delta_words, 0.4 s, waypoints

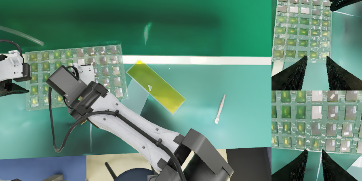R -80 669 156, -14 94 30, 98 9 18, 32. L -252 631 180, 52 85 0, 16 -9 -98, 43. Camera 712, 12 96 26, 99 -12 0

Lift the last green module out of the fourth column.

R left 4 down 16 away 10 tipaway 2 cw 1 tipright 4 close 1 L right 8 up 7 near 2 tipaway 1 cw 1 tipright 3 open 1
